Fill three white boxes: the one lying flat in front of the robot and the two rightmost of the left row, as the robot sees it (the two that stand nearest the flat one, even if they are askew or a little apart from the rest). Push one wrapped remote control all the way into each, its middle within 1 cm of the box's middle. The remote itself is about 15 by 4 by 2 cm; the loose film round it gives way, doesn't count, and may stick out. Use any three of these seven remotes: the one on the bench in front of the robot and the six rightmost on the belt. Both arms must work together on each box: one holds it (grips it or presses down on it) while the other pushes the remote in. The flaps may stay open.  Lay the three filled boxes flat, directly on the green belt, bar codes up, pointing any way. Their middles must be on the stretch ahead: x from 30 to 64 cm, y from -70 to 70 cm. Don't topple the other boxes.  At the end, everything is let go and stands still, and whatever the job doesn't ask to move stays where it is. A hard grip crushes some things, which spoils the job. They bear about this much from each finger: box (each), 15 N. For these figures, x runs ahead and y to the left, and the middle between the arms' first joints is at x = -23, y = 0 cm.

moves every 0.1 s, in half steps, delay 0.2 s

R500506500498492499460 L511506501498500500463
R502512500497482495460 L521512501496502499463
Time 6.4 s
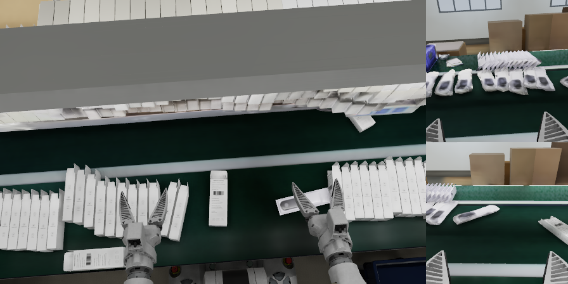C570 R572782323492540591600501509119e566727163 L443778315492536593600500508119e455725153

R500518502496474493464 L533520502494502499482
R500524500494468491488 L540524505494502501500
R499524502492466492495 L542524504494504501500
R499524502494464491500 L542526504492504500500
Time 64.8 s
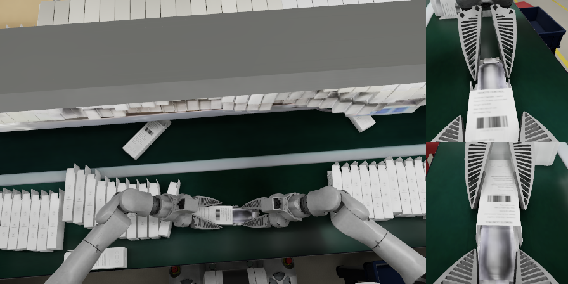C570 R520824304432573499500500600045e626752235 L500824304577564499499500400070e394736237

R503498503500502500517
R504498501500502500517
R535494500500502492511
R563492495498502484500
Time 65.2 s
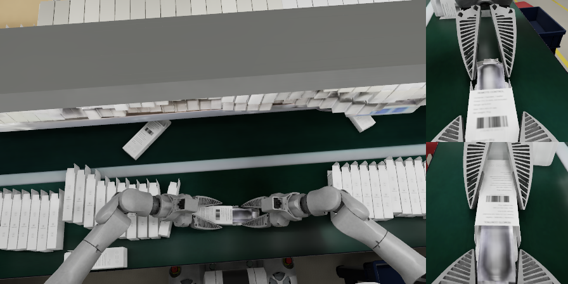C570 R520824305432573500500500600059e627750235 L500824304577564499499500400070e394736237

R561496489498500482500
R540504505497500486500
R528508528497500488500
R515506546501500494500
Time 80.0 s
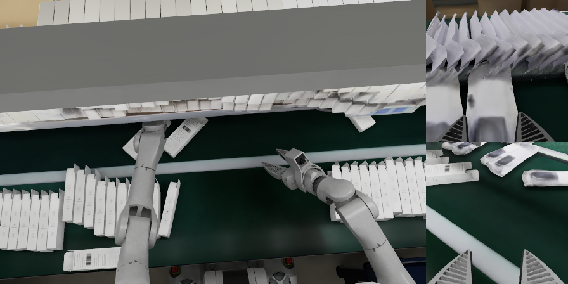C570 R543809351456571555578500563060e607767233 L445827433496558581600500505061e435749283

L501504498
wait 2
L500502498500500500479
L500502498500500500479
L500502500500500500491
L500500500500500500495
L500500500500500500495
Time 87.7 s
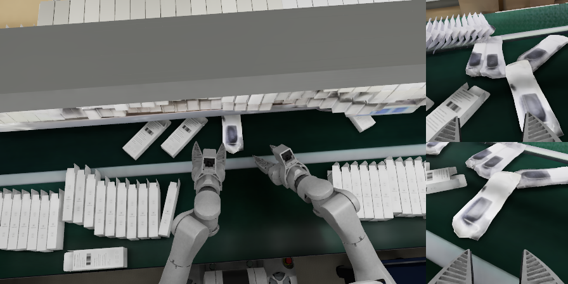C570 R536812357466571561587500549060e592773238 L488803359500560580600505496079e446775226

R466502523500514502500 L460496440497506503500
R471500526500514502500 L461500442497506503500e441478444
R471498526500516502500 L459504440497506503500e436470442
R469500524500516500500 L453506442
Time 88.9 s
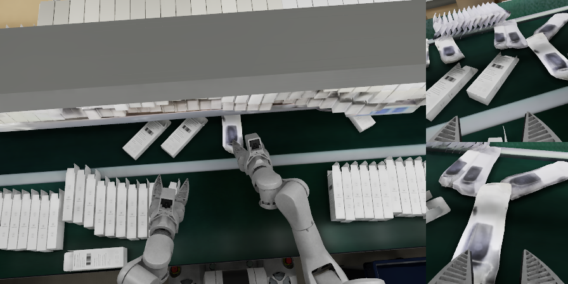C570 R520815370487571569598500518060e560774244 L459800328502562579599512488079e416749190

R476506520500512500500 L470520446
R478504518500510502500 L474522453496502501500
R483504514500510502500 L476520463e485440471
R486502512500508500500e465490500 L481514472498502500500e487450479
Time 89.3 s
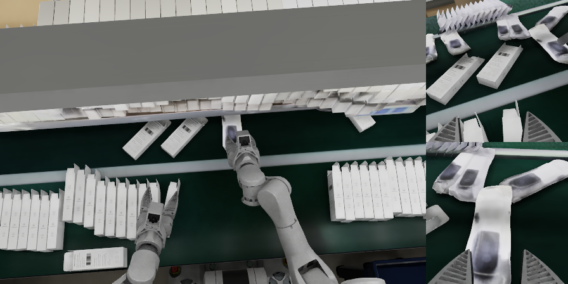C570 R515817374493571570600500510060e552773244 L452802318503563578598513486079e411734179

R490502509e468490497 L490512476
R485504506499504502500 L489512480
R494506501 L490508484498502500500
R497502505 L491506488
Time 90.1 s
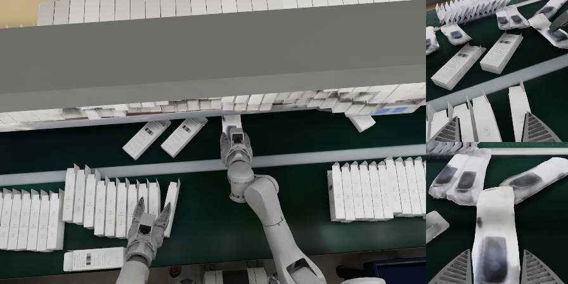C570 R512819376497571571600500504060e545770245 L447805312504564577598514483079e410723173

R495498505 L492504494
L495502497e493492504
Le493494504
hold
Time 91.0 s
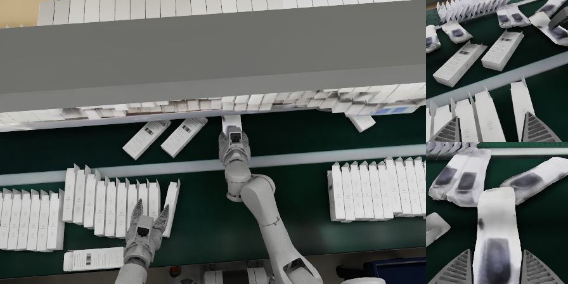C570 R512819377498571571600500503060e544769244 L446806311504564577598514483079e409720172

hold
L500504498
L497506495
L496508493
L496510493
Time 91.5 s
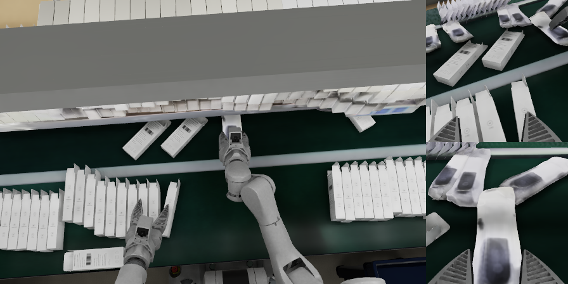C570 R512819377498571571600500503060e544769245 L446806310504564577598513484079e409720172

L497508495500502502500
L499510496
L500510498
L500510500
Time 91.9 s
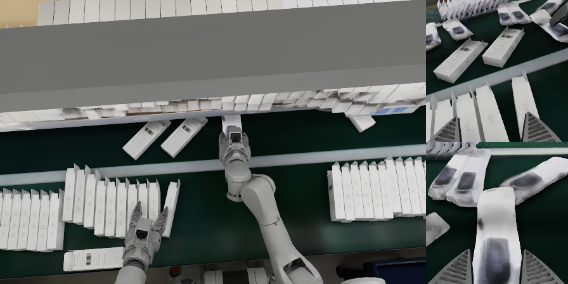C570 R512819377498571571600500503060e544769245 L445808309504564577598514483079e409719172

L500510502
L501510504
L500500500
L500500500
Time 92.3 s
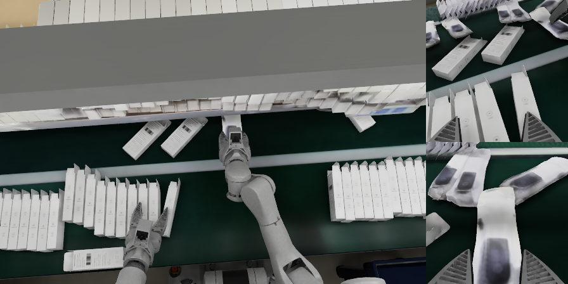C570 R512819377498571571600500503060e544769245 L445810309504563577598514483079e409720172

hold
hold
hold
L502504500
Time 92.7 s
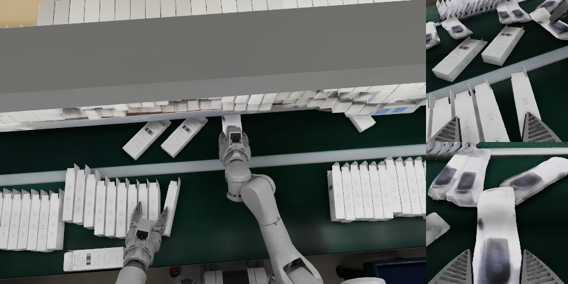C570 R512819377498571571600500503060e544769245 L445810310504563577598514483079e409720172

L508504498
L514504497
L527502493
L535502491
L547508489
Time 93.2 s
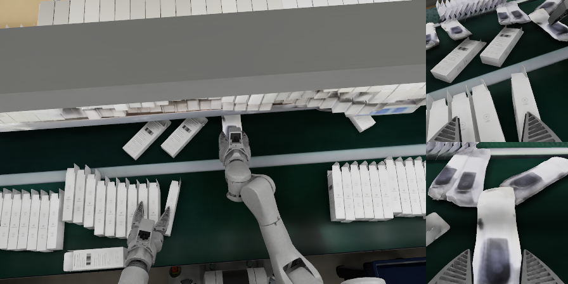C570 R512819377498571571600500503060e544769245 L448809310504563578598514484079e409722173

L550512488
L529510493
L522502499
L529500499
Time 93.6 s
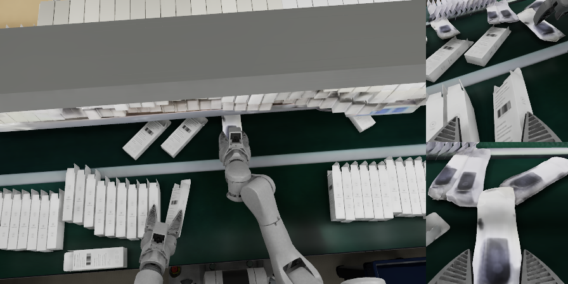C570 R512819377498571571600500503060e544769245 L457811307505564577598513483079e410726175

L529498499
L517496502
L513496503
L515496502
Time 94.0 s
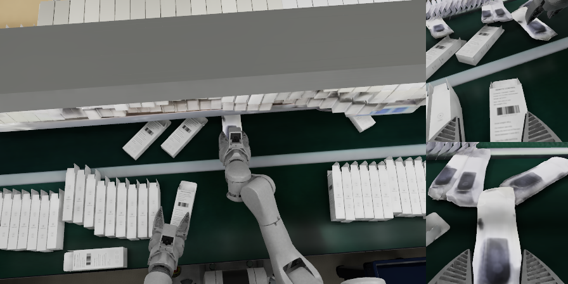C570 R512819377498571571600500503060e544769245 L463812306505564577598513483079e410729176

L513496503
L509494502
L509494502
L509496502
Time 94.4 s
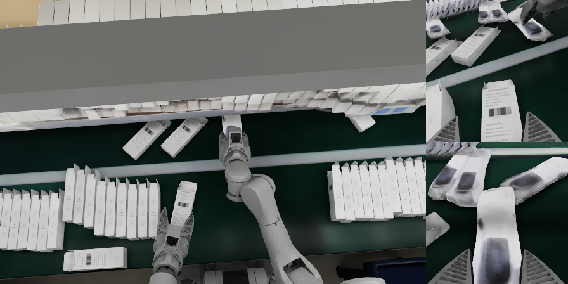C570 R512819377498571571600500503060e544769245 L466812305505564577598513483079e411731177

L507496502
L507496502
L503496503
L499496504
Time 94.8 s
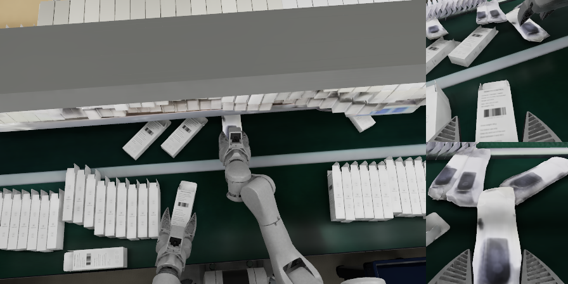C570 R512819377498571571600500503060e544769245 L468812305505564577598513483079e411732177

L497496505
L497496505
L499496502
L499496502
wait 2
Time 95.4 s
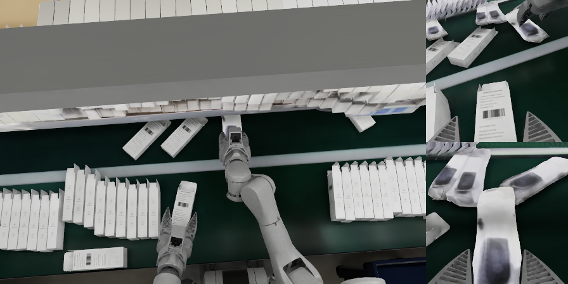C570 R512819377498571571600500503060e544770245 L468812305504564577598514483079e411733177

hold
R501504498 L499506506501500494500
R501508498 L500512510500500490500
R501512498500496500500 L502518508497500486500
R499514496 L502516508497500486500
R499514494 L502516510500500490500
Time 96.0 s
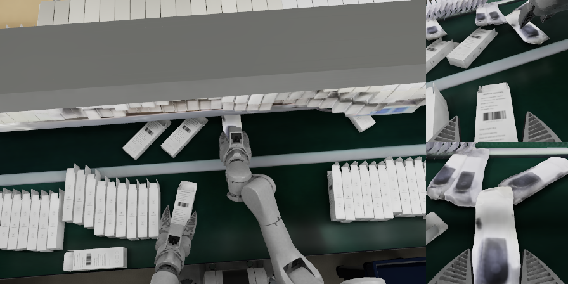C570 R512820377498571571600499503060e545770245 L468814307508564577598509482079e411732177

R497514495 L503516512500500492500
R497514495499498502500 L503516514498500492500
R495514495 L501516514498500492500
R497514495500498502500 L501516512498500492500
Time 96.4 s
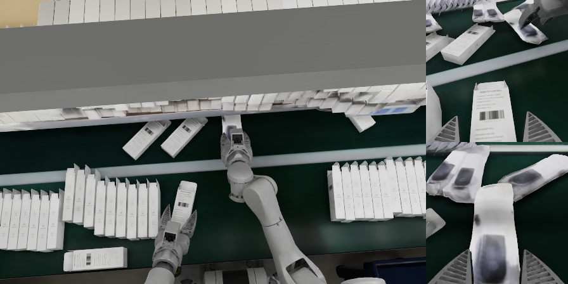C570 R513822377497571571600500504060e546771244 L468817309512564576598503482079e411733178

R499516494 L501516512
R497516495 L503514514
R495514495 L505516513
R495512497 L503514514
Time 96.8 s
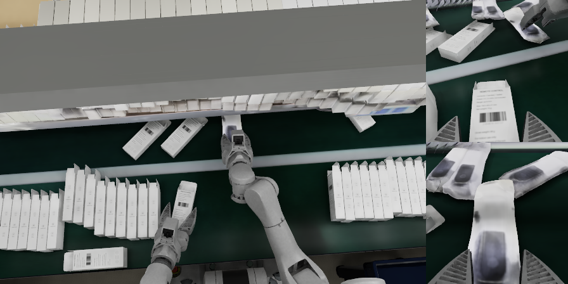C570 R513824377497571571600500505060e548771244 L468820311514564575598500482079e412736180

R495512497 L503510512
R495510495 L504508509
R495508497 L504508507
R497510497 L502508510
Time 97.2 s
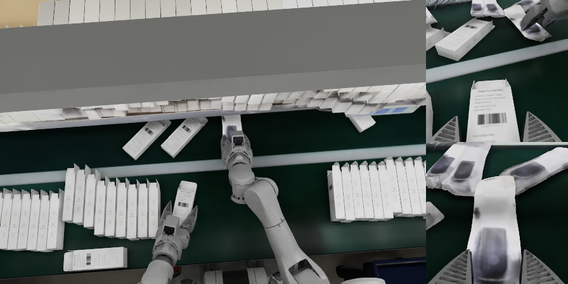C570 R513826377496571571600500505060e549771243 L469823313514564575598500482079e412738181

R497508497 L502508510
R495508497 L502508508
R495506497 L501504506
R497504497
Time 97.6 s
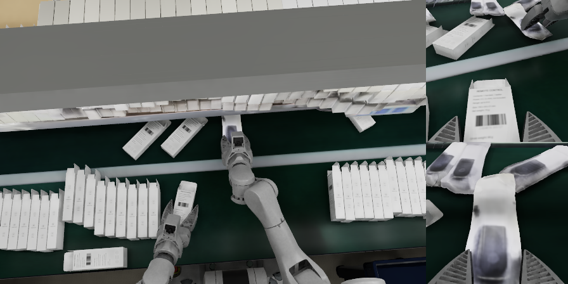C570 R513828377496571571600500505060e549772243 L469825314514564575598500482079e412740183

R497502497
R495500497
R495500497
R495500497
R496500499
hold
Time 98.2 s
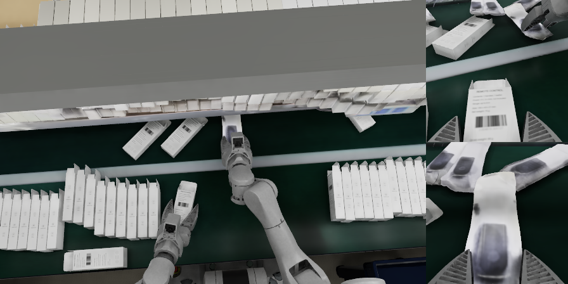C570 R513828376496571570600500505060e549772243 L469825315514564575598499482079e413740183

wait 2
R500500500500500500479 L500500500500500500490
R500500500500500500479 L500500500500500500490
R500500500500500500491 L500500500500500500495
R500500500500500500495
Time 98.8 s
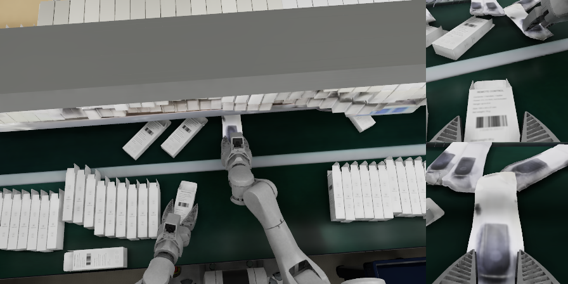C570 R513828376496571571600500505045e549772243 L469824315514564575598499482071e413740183

R500500500500500500495
R500500500500500500495
R500500500500500500505
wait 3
R500474492 L514482499500504500500
R501448485 L526466498500506500500
R511444469500490500500 L530474495500516500500
R523454453498480500500 L527488491500524500500
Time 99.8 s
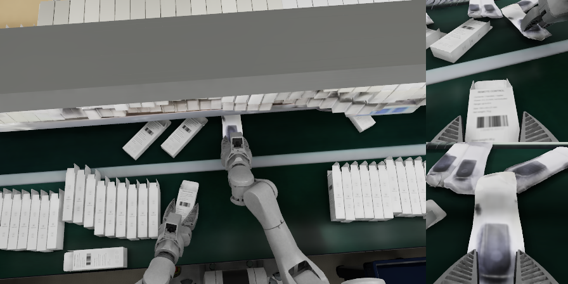C570 R512823375496570571600500505045e549772242 L472821315516564575598499480071e411739184

R527470458498482499500 L522496488498522500500
R530486454499478496500 L524498488498522500500
R535498440500470498500 L527500485498528500500
R535504456499478496500 L518502487498520500500
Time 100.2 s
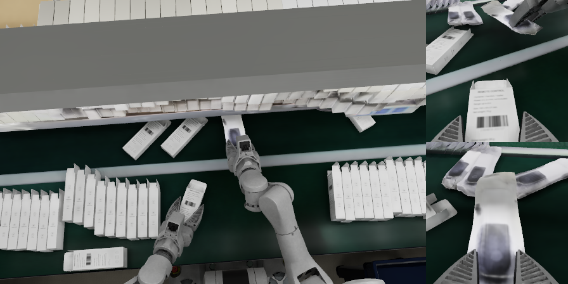C570 R515815366486571569598501520045e557774239 L477819314528564572593500464071e406736187

R535506456499478496500 L518502489500520500500
R534500444498470499500 L524500488500528500500
R535504456499478496500e607496499 L514500490500520500500
R533504457499478496500e621482497 L516500490498520500500
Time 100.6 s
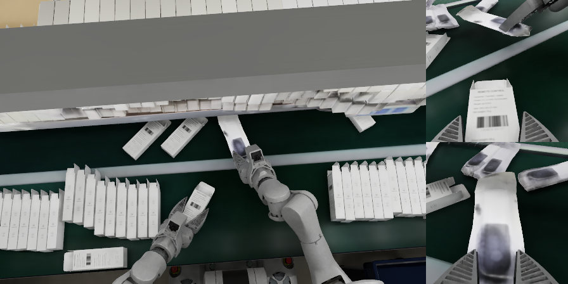C570 R521815356473571565592501538045e575775236 L481819312540564566586500448071e401731191

R541500449501472496500 L524500488498526500500
R536500462501480496500 L517498494500520500500
R530504455499478496500 L516498496500520500500
R532498445500470498500e639426488 L521498493500526500500
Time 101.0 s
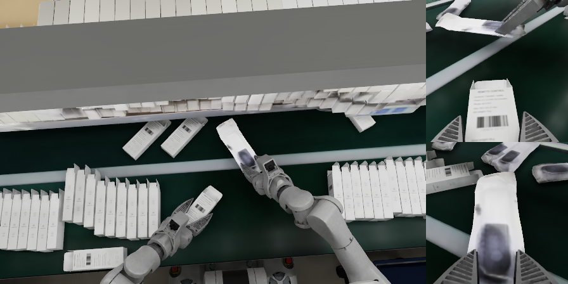C570 R527816347464572559585499552045e598770234 L485819310549564559577500436071e396728197

R531502457500478498500e612432493 L514496499502518501500
R534506455499476496500 L510500500502520501500
R533502440498468499500 L516504496500528500500
R530506454499478496500 L509502502500520502500
